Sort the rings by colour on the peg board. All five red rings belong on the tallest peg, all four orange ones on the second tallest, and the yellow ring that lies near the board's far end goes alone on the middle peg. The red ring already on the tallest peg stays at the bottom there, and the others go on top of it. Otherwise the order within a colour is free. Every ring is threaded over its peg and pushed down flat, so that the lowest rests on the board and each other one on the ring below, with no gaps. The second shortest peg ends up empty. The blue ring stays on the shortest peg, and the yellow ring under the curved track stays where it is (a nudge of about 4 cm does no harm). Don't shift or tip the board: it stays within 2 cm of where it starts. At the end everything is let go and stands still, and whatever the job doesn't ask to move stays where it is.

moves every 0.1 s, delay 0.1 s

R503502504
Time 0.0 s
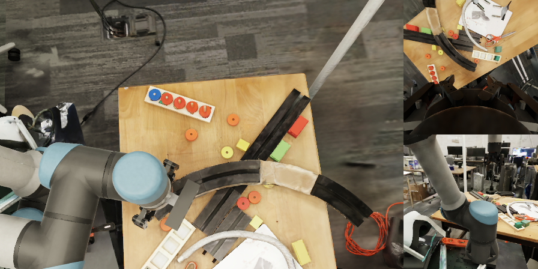C576 R476724274501600499456500410085

R512510515500499500500
R522521532500498500500
R529533552500497500500
R529546572500496501500
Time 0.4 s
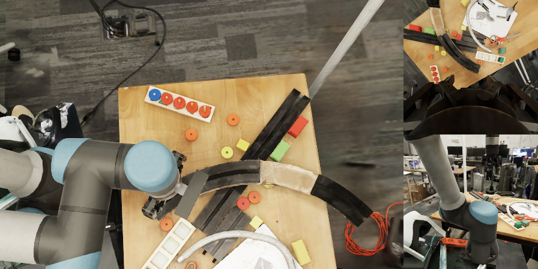C576 R482728282501600499457500410085

R523557590500495501500
R511566602500495501500
R494571609500495501500
R478573607500495502500
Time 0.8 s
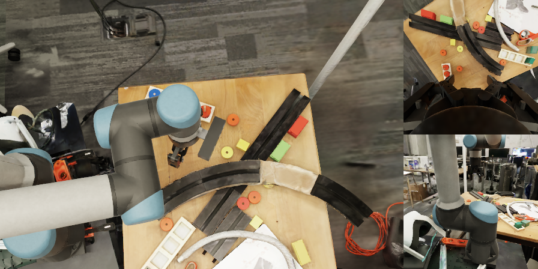C576 R489748315502600500462501407085

R465571599500495502500
R459564582500496501500
R460552562500497501500
R471534537
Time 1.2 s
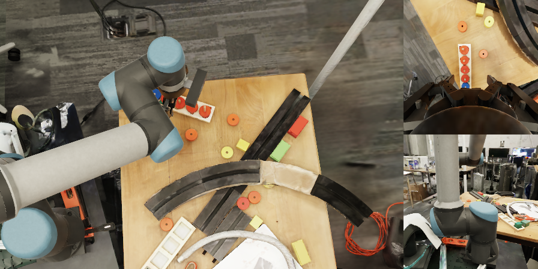C576 R478771349501600501468501405085

R485517515
R494506502
R497503498
R497503498
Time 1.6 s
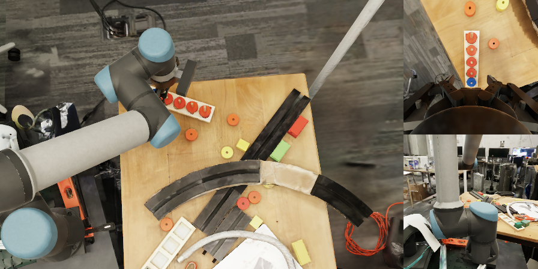C576 R473777356501600501469501405085

R497503498
R497503498
R497502499
R498502499
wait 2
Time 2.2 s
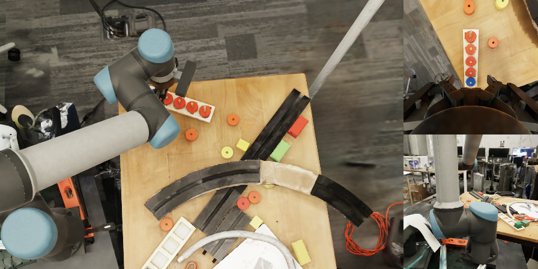C576 R472777356500600500469500405085

hold
hold
R498504501500500500468
R496508502500500500468
R496513502500500500470
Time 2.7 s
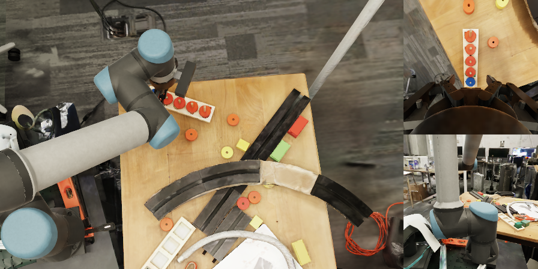C576 R472778356500600500469500405075

R498515501500500500486
R500516501
R500516501
R500517501
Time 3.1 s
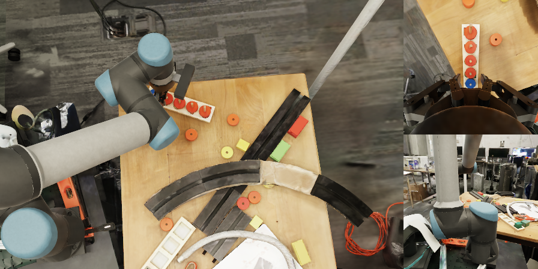C576 R471783356500600500469500405053

R499517500
R500517500
R500516500
R500511501
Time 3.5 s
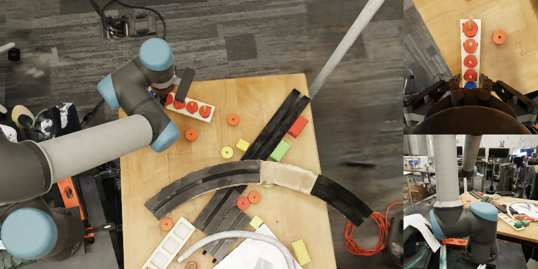C576 R471789356500600500469500405053

R500507501
R500504501
R500504500
R500502500
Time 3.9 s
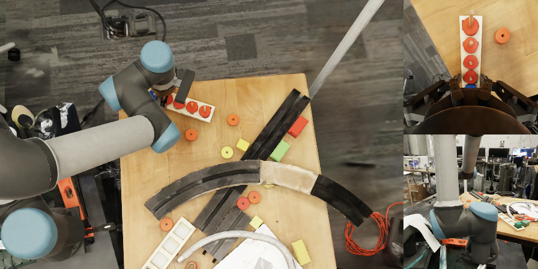C576 R471792356500600500469500405053

hold
hold
R500500500500500500460
R500500500500500500460
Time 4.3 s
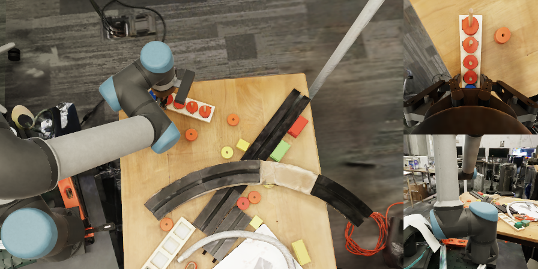C576 R471792356500600500469500405052

R500499500500500500460
R500499500500500500464
R500498500500500500466
R500498500500500500466
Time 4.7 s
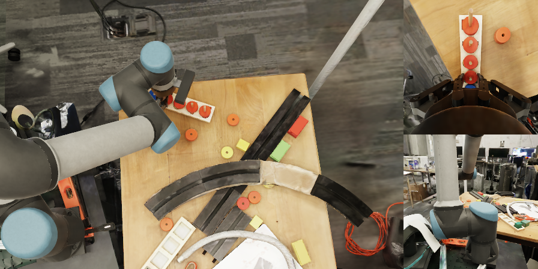C576 R471792356500600500469500405034

R500492500500500500466
R501486501
R501464501
R501448501
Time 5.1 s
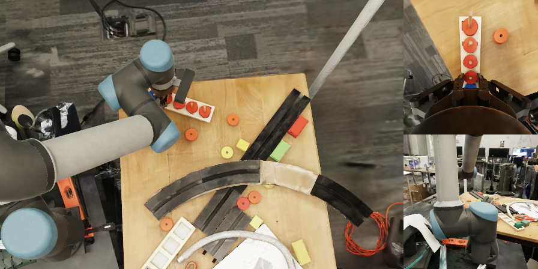C576 R470790356499600500469500405034

R501457501
R502481501
R501497501
R501497502
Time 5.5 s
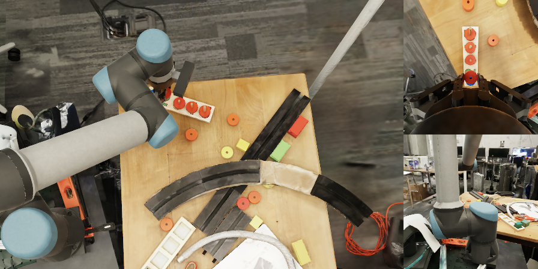C576 R470778356499600500469500405034

R501497501
R501498501
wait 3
R531500493
R586502474500499500490
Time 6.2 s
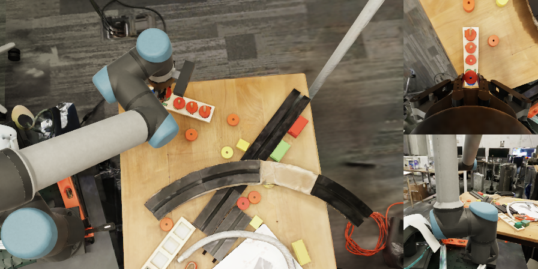C576 R472778356500600500469500405034

R608504462
R570504471
R521502489
hold
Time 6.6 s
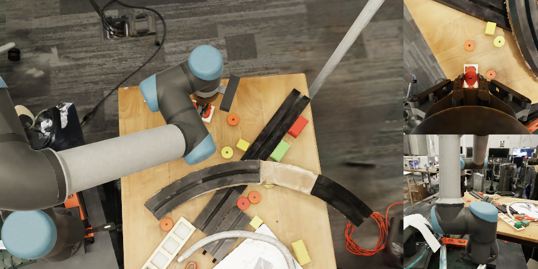C576 R500778347500600500469500405034

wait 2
R500503500
R500504500
R500504500
R499504500
R499504500
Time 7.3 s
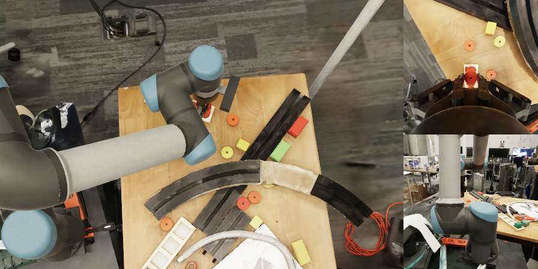C576 R500779347500600500469500405034

R499504499
R499504499
R499505499
R499505500
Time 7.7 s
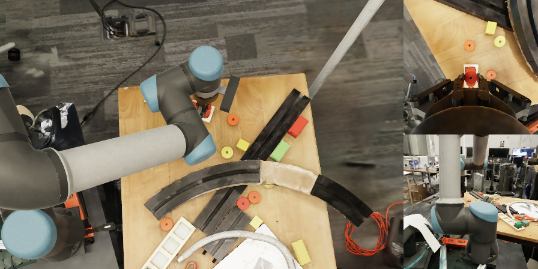C576 R500779347500600500469500405034

R499505499
R499505499
R499505499
R499505500
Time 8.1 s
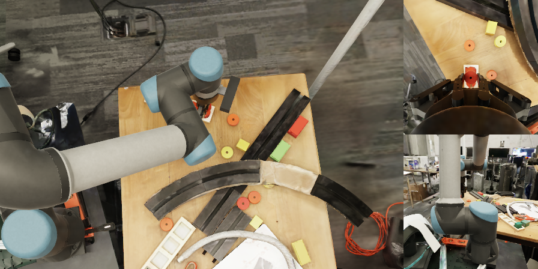C576 R500780347500600500469500405034

R498505499
R498508499
R498510499
R499511500
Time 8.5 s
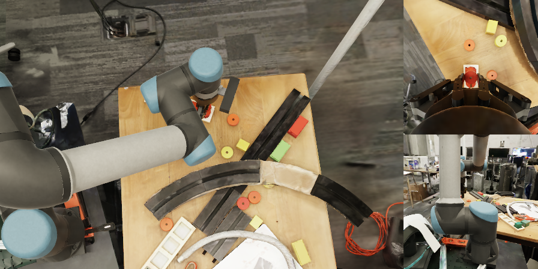C576 R500782347500600500469500405034

R499510500
R499510499
R498509499
R498508499
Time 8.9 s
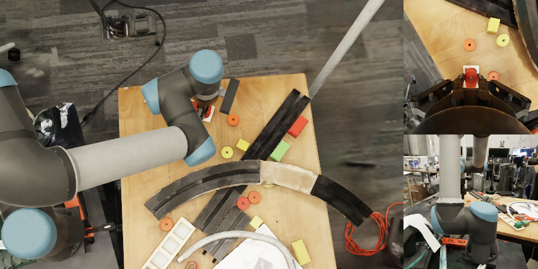C576 R500784347500600500469500405034

R498508499
R499507499
R499507500
R499506500
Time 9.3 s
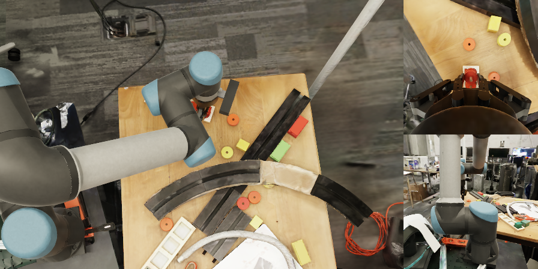C576 R500786347500600500469500405034

R499506499
R498506499
R498506499
R499506499
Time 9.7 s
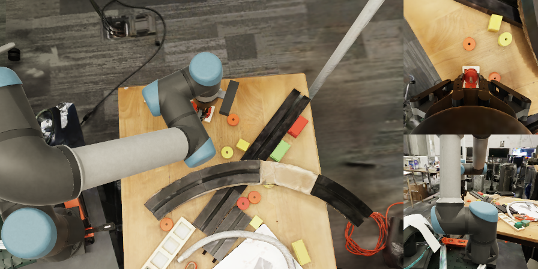C576 R500787347500600500469500405034

R499505499
R499505499
R498505499
R498506499
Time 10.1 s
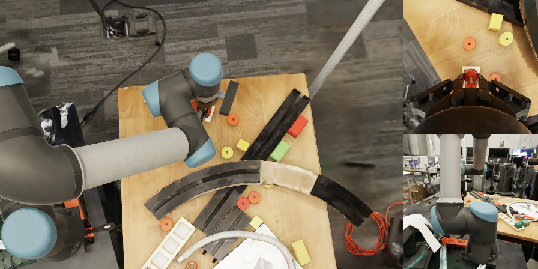C576 R500788347500600500469500405034

R498506499
R499506499
R499505499
R499505499
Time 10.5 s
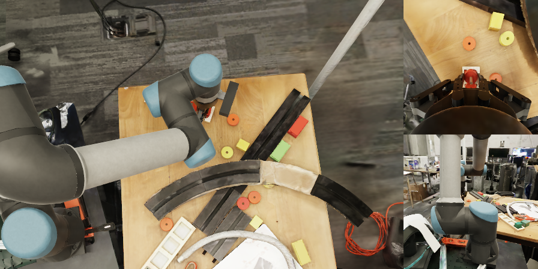C576 R500789347500600500469500405034

R498504499
R498503499
R498503499
R499502499
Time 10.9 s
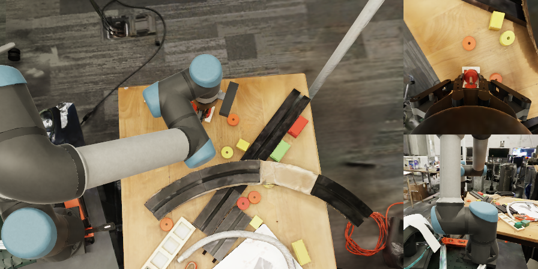C576 R500790347500600500469500405034

hold
hold
hold
R500500500500500500519
R500500500500500500519
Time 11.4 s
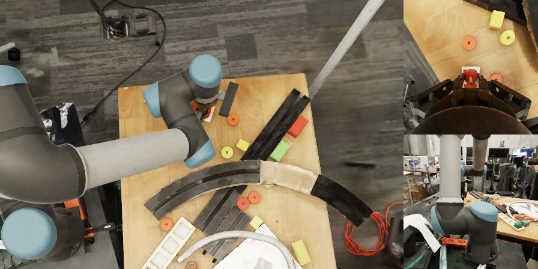C576 R500790347500600500469500405034

R500500500500500500519
R500500500500500500512
R500497500
R500494500
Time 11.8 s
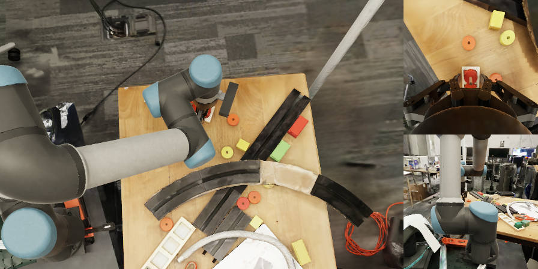C576 R500790347500600500469500405053

R488482504
R478472508
R481477508
R493489504
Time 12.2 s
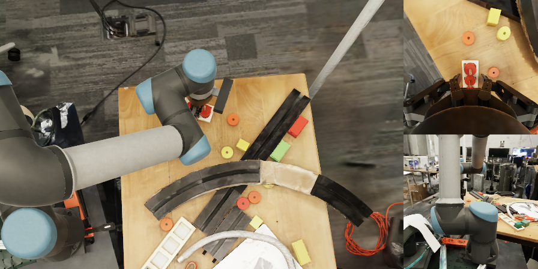C576 R495784348499600500469500405053

R500498501
R500498501
R501498501
R501498501
R501498501
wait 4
R495502502
R489504504
R485506505
R485507504
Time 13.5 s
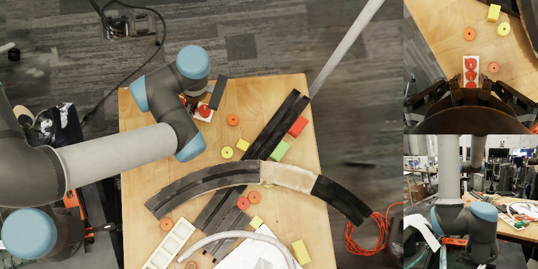C576 R492784349500600500469500405053

R485508504
R489506503
R489505503
R488506503
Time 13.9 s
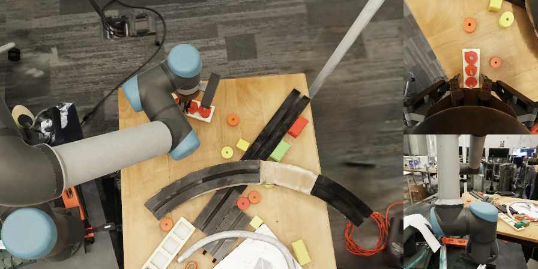C576 R488786351500600500469500405053

R485508504
R485508504
R484508504
R488506502
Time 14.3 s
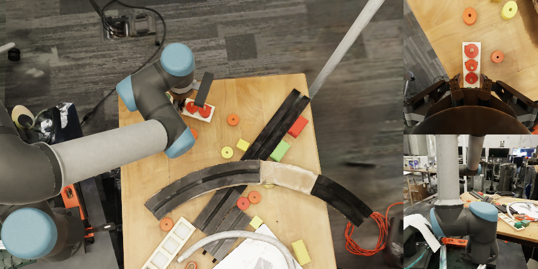C576 R483788353500600500469500405053

R494509500
R498513499
R499513499
R498510499
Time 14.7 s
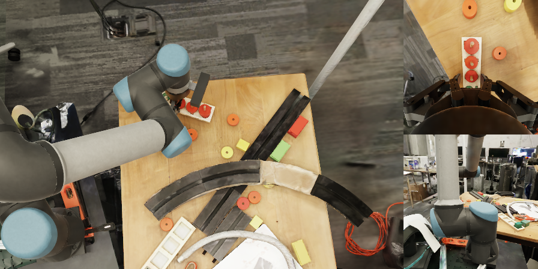C576 R481790353500600501469501405053

R498506498
R498506498
R499504498
R499504498
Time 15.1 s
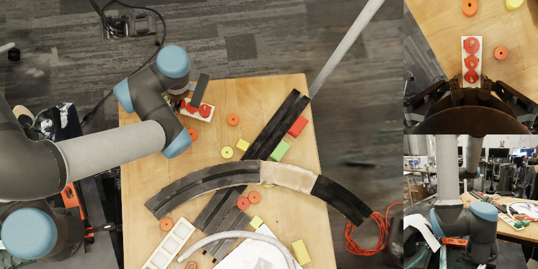C576 R481792353500600501469501405053

R499503498499499500460
R499503498499499500460
R499502499500500500460
R499501500500500501465
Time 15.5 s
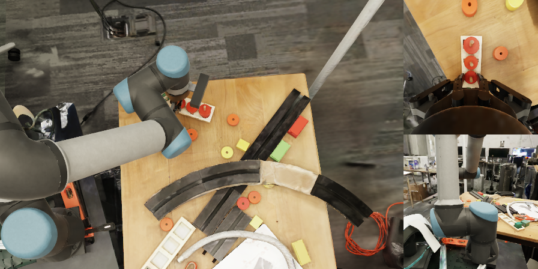C576 R481792353501600500470500405035

R499499500500500501466
R498499499500500501466
R499493500500500500466
R500487500
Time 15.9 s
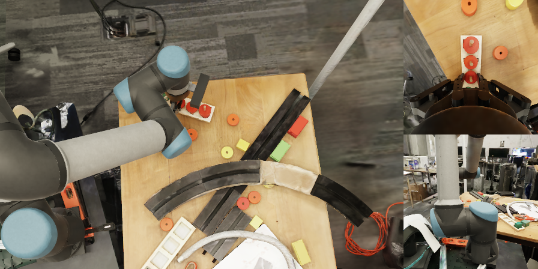C576 R481792353500600500470500405034

R500466500
R501448500
R501458500
R502481501
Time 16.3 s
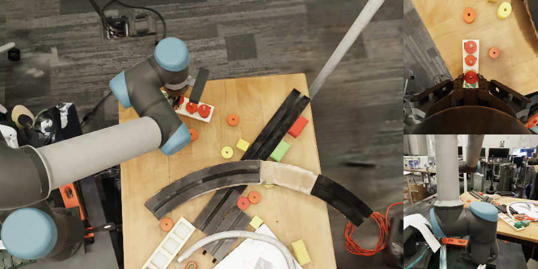C576 R480780353499600500470500405034

R501498501
R501498501
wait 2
R520500495
R556502482
R570504475
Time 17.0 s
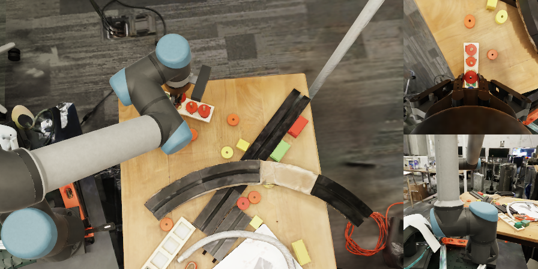C576 R485778352500600500470500405034

R546503482
R514502494
hold
hold
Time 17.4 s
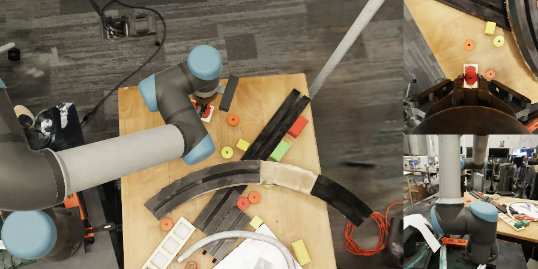C576 R499778347500600500470500405034

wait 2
R500502500
R500503500
R500503500
R500503500
R499503500
R499504500
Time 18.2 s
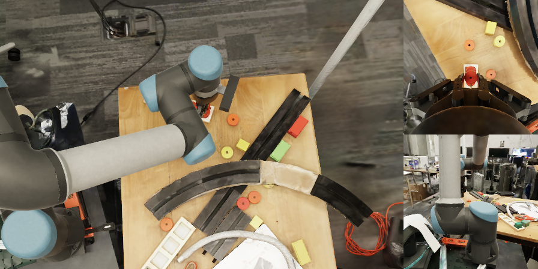C576 R500779347500600500470500405034

R499504500
R499504500
R498504499
R498504499
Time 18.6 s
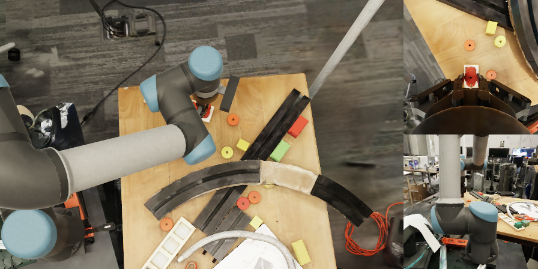C576 R500780347500600500470500405034

R498504499
R499504500
R499504499
R498504499
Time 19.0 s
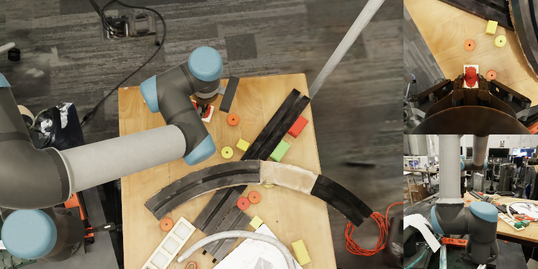C576 R500781347500600500470500405034

R498505499
R499507500
R499508500
R498508499
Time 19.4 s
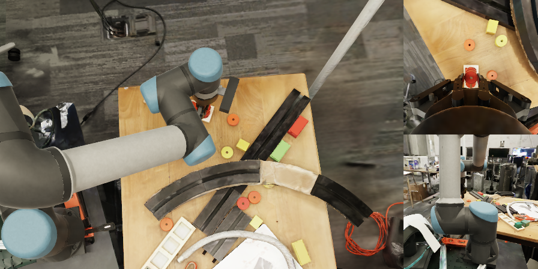C576 R500782347500600500470500405034

R498507499
R498506499
R498506500
R498505499
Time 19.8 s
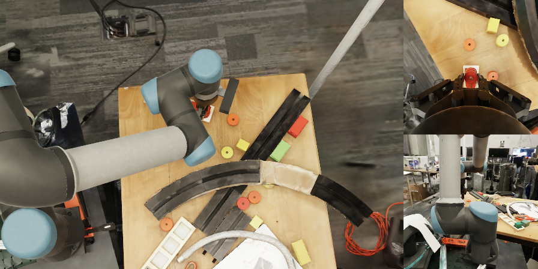C576 R500784347500600500470500405034

R498505499
R498505499
R498505499
R499505499
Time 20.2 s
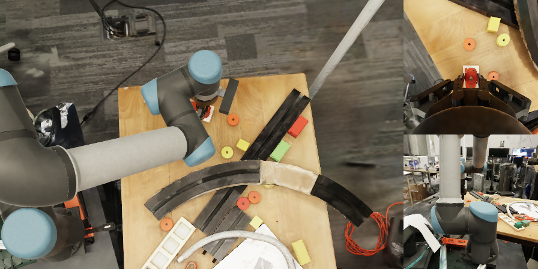C576 R500785347500600500470500405034

R498505499
R498505499
R498505499
R499505500
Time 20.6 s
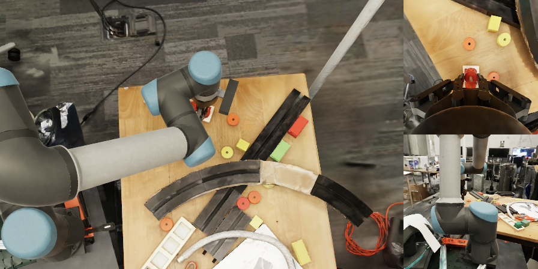C576 R500786347500600500470500405034

R499505500
R498505499
R498503499
R498503499
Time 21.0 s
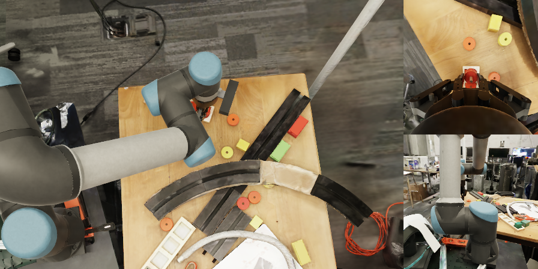C576 R500787347500600500470500405034

R499502500
R499502500
R499502499
R498502499
R498502499
R498501499
R498501499
R498501499500500500519
R498501499500500500519
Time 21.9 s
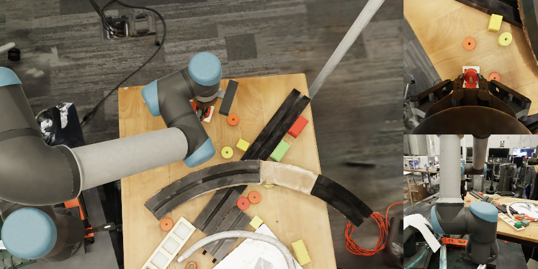C576 R500787347500600500470500405034

R498501499500500500519
R499500500500500501513
R499497500
R499494500
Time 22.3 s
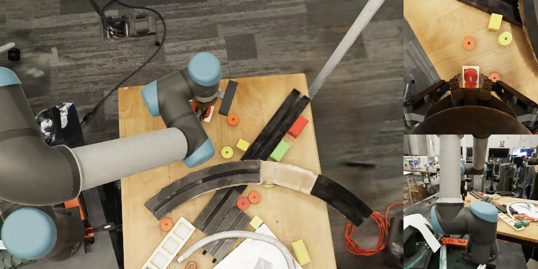C576 R499787347500600500470500405053

R489483503
R478473508
R482478507
R492490504
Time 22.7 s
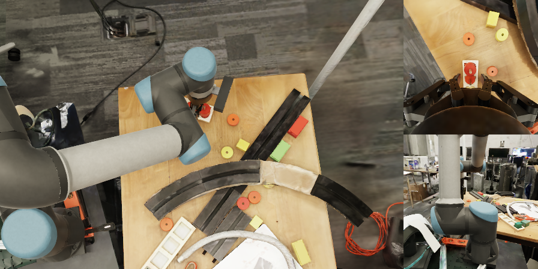C576 R495781348499600500470500405053

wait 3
R496503501
R492507503
R489511504
R489512504
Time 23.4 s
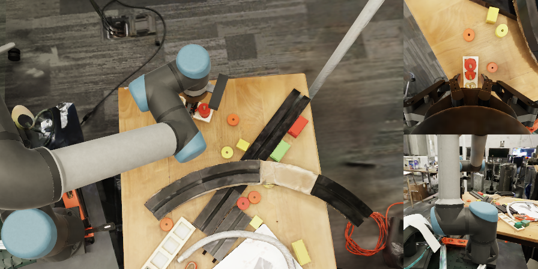C576 R492782349500600500470500405053

R493514503
R497516501
R499518501
R499518500
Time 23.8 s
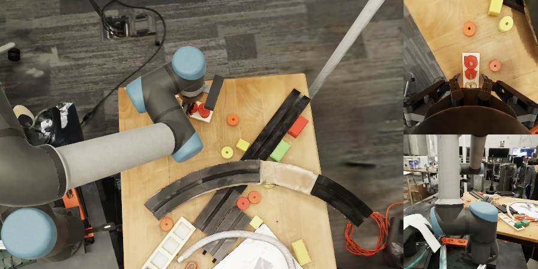C576 R490787350500600500470500405053

R499517500
R499513500
R499509500
R499505500
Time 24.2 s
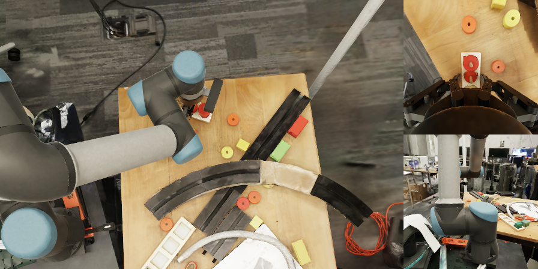C576 R490792350500600500470500405053

R499504500
R499503500
R499502500
R499501500500500500460
